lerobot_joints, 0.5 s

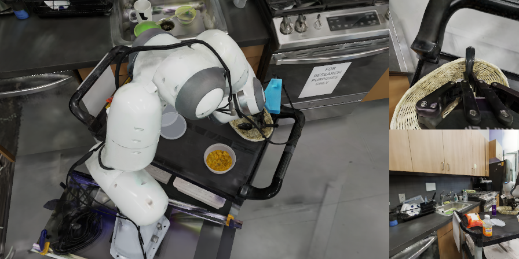R joints -31 19 -5 -133 -58 159 -75, 440 -341 58, 2 -43 -90, -100 -5 0, 12. Camera -230 -234 1078, 49 12 -86, 24 -97 0
{"j1.pos": -31.3, "j2.pos": 18.9, "j3.pos": -4.7, "j4.pos": -133.1, "j5.pos": -57.9, "j6.pos": 159.0, "j7.pos": -75.1, "grip.pos": 13}

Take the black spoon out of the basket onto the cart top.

{"j1.pos": -32.0, "j2.pos": 9.7, "j3.pos": -2.2, "j4.pos": -136.6, "j5.pos": -48.0, "j6.pos": 154.2, "j7.pos": -84.4, "grip.pos": 0}
